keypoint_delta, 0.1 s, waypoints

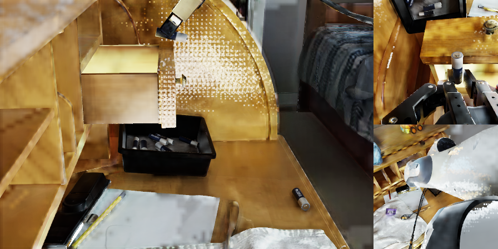R -25 123 734, -60 78 16, -13 11 -99, 13. Camera 396, 0 37 93, 100 0 0

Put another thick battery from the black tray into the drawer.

R455491499497498493500496518
